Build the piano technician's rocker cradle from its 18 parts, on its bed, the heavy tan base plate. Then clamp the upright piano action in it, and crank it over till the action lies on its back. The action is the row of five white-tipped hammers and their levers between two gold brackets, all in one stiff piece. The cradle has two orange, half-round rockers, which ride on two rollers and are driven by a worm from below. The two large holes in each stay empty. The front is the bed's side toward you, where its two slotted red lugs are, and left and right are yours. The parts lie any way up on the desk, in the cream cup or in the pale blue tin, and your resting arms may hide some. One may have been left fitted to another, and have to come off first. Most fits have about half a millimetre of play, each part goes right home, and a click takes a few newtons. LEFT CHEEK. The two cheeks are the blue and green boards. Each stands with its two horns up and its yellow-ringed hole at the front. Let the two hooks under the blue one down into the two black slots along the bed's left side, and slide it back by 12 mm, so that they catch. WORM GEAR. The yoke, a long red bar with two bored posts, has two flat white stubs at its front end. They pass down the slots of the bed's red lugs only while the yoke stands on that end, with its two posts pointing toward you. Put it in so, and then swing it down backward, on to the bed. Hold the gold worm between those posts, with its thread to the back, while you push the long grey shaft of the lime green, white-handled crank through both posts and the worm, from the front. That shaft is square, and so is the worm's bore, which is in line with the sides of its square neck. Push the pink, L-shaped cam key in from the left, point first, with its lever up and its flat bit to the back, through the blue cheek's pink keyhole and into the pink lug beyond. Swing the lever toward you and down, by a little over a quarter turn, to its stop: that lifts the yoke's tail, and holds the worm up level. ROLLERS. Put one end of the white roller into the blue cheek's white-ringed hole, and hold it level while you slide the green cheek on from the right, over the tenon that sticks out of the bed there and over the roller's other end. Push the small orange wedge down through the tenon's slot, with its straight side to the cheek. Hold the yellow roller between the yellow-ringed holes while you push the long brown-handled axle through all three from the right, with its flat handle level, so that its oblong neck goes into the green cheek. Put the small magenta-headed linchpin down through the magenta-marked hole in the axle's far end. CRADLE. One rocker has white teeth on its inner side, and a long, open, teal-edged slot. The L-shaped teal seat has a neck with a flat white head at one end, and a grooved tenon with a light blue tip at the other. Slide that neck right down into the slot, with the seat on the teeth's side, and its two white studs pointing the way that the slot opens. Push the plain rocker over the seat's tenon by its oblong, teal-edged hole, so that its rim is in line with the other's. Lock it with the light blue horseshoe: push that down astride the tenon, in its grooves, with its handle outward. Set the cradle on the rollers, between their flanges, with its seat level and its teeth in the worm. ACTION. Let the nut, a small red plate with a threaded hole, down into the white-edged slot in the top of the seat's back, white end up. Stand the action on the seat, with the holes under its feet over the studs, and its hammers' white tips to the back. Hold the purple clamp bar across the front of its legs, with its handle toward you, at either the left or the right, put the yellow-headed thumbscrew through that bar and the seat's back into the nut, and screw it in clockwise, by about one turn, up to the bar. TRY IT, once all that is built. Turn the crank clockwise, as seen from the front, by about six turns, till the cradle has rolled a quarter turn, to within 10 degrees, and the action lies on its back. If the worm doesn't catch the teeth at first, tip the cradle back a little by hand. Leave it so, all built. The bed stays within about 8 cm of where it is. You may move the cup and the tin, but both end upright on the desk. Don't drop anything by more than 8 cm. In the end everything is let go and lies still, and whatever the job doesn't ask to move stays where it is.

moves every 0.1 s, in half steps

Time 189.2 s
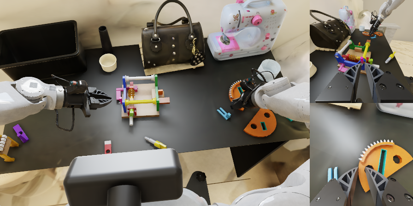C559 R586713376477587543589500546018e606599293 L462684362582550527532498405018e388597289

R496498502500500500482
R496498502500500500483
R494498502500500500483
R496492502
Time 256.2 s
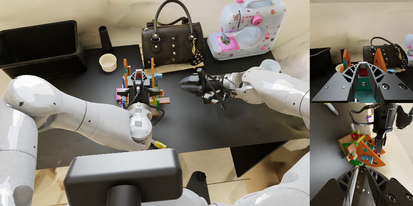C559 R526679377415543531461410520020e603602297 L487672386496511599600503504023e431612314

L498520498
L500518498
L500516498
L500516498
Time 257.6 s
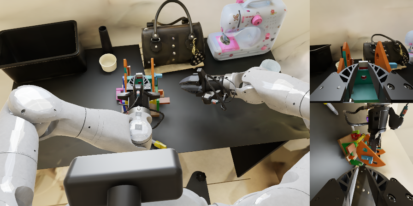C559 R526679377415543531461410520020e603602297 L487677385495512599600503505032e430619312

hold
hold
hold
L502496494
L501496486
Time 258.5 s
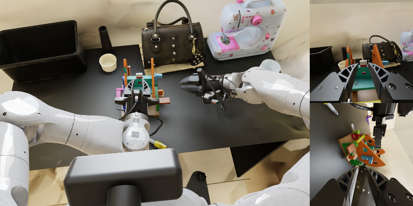C559 R526679377415543531461410520020e603602297 L486672376498515599600506501038e419619308

L428436460481510511511
L410428465477516517507
L388432468477520519509
L380444463477522519506
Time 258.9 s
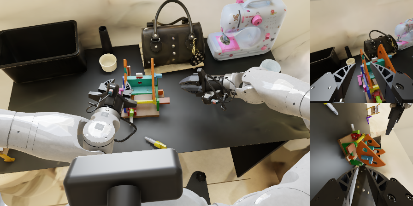C559 R526679377415543531461410520020e603602297 L469662366511534593597517483050e394603293

L368456460477522521508
L368460460477522519506
L366466462479522517508
L368466464481524517505
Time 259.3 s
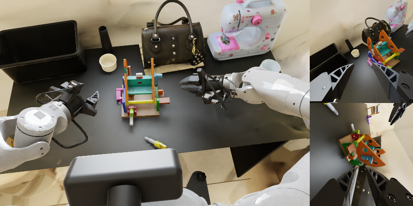C559 R526679377415543531461410520020e603602297 L446658356524555580586526456060e374596256

L366474462481524515507
L362476464481526513505
L360486458479530513508e517550405
L351496451477534517506e514528439
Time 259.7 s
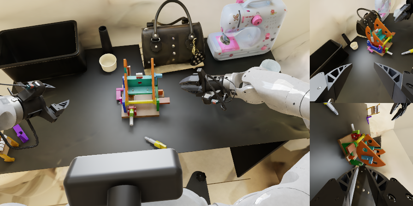C559 R526679377415543531461410520020e603602297 L425656348534567566571527435069e374606231

L341506443475538517508e508508464
L339512439473540516505
L341520437473540514508
L355522448477538511506
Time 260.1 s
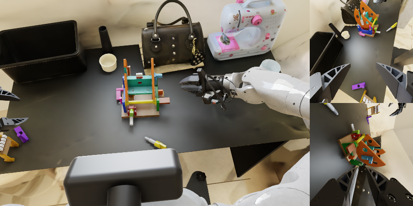C559 R526679377415543531461410520020e603602297 L397658336544580541545520413079e374605231

L374528457479536509509
L382532459482536507507
L388544458482536505500
L392552458482534503500
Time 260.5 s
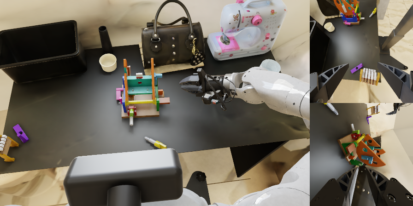C559 R526679377415543531461410520020e603602297 L373666326549585517517510402086e373600244

L410566465482528501500
L423578472484522501500
L451568477488514503500
L469550486492506506500
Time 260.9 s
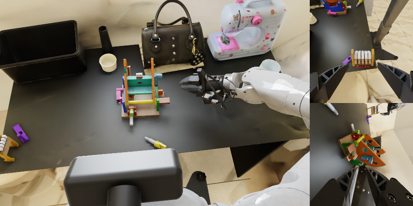C559 R526679377415543531461410520020e603602297 L360678321550586503502502400087e374597261

L490524497
L496512494
hold
hold
L504508500
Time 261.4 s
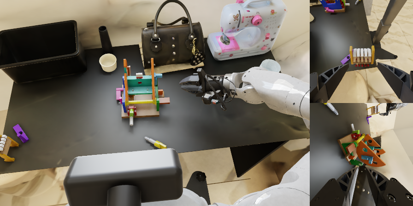C559 R526679377415543531461410520020e603602297 L360681321550587502502501400087e375597263

L508516500
L518530499
L526542499
L530548498
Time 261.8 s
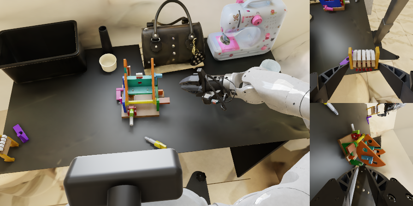C559 R526679377415543531461410520020e603602297 L364687322550587503502502400087e375598263

L528548496
L524540495e503500512
L520534495e505498514
L514518501
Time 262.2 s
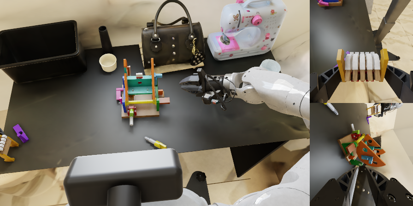C559 R526679377415543531461410520020e603602297 L368695321550587502502501400087e375598264

L510510503
L504506502
L502504500
L502502500498500500460
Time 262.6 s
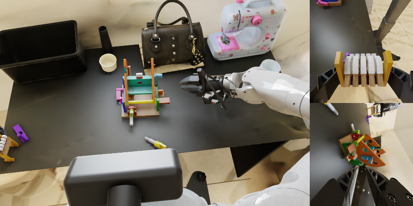C559 R526679377415543531461410520020e603602297 L369696321550587502502501400080e375598264

L502502500498500500460
L500502500500500500460
L500500500500500500460
L500500500500500500460
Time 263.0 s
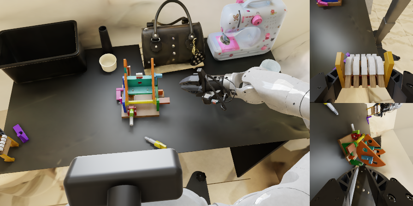C559 R526679377415543531461410520020e603602297 L369696321550587501502501400068e375598265

L500500500500500500460
L500496500
L500490500
L500476500
L500462502
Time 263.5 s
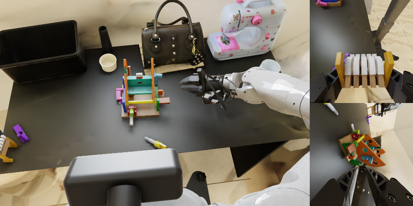C559 R526679377415543531461410520020e603602297 L369694320550587500502499400068e375598263

L502462506
L501468510
L502480508
L502490506
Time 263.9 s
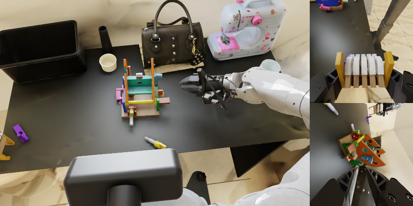C559 R526679377415543531461410520020e603602297 L369689321550587501502500400068e374597261

L502496504
L502496504
L502496504
L502496504
L502496502
hold
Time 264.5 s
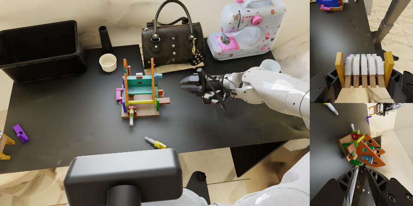C559 R526679377415543531461410520020e603602297 L369689321550587501502501400068e374596260

hold
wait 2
L504482500
L508466498500496500490
L530436506502488500490
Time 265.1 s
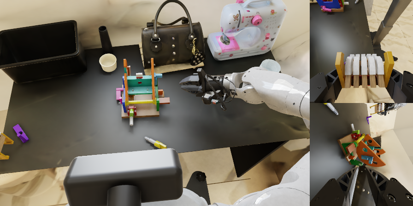C559 R526679377415543531461410520020e603602297 L370684320549587501505498400068e374597256

L550414507502484500490
L577406520506476498490
L593412525506470500490
L607426526504468500490
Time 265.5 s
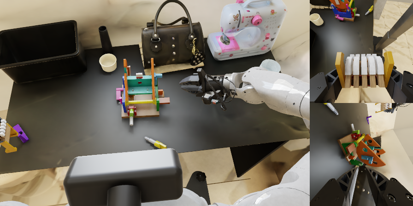C559 R526679377415543531461410520020e603602297 L386668323547588510526497403068e373601241

L611438528504466500490
L613450528502464502490
L616458531502464502490
L618464531502464502490
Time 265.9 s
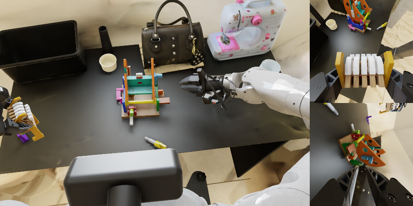C559 R526679377415543531461410520020e603602297 L409658330541588524554498416068e373604237

L618470531500464504490
L620476531498464504490
L620482531498464504490
L620488533494458506490
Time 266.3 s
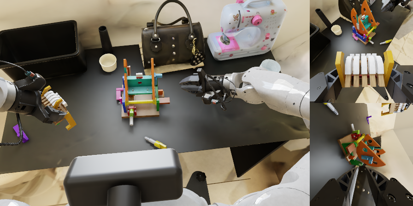C559 R526679377415543531461410520020e603602297 L433654337537587532571496429068e373595246

L618482541493446512490e559282620
L632492548491436514490e604258652
L640508548485426517490e648258677
L641524554483416519490e689284693
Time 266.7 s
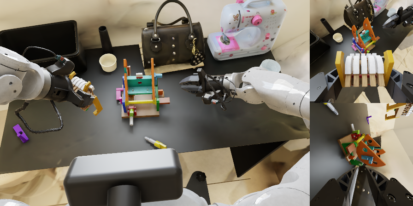C559 R526679377415543531461410520020e603602297 L453648346533585540582494443068e382572262

L645538558481412521490e721328701
L645552562481414521490e731386697
L647560562481422521490e726448687
L635564556483440515490e691506657
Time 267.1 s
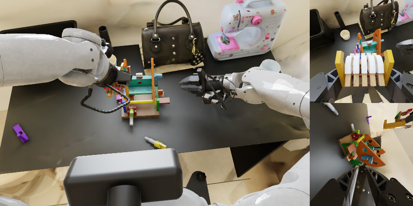C559 R526679377415543531461410520020e603602297 L475652359507590543599498487068e410555289

L615560549490464507490e621566623
L567552550496480504490
L539550552496484500490
L517548551498490502490e528568544
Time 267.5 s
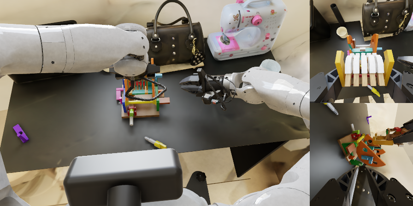C559 R526679377415543531461410520020e603602297 L488660371498591541600501503068e428566306

L509546551498494500490e512574539
L502546536496496498490
L498538530
L499526520e497546514
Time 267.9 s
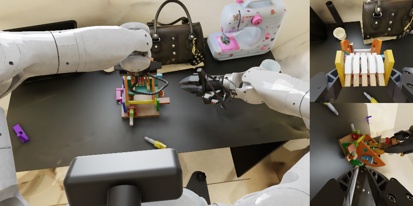C559 R526679377415543531461410520020e603602297 L488667379497591541600501504068e429576310

L497518512e487550513
L500514502
L498508500
L498502502
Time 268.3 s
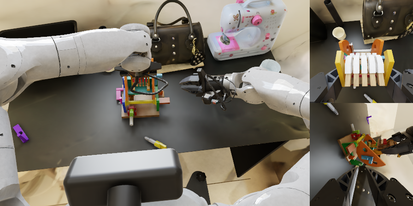C559 R526679377415543531461410520020e603602297 L489669379498592540600501505068e428581312

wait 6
L500502500
L498504500
L498508502
L498510502498502500490e488534505
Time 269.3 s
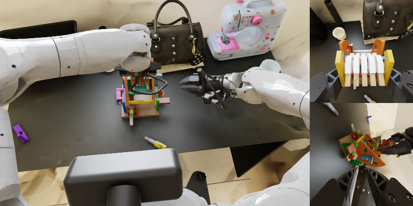C559 R526679377415543531461410520020e603602297 L488670380497592540600501504068e428582312

L498510500e486540505
L500514498
L500512498
L500510498
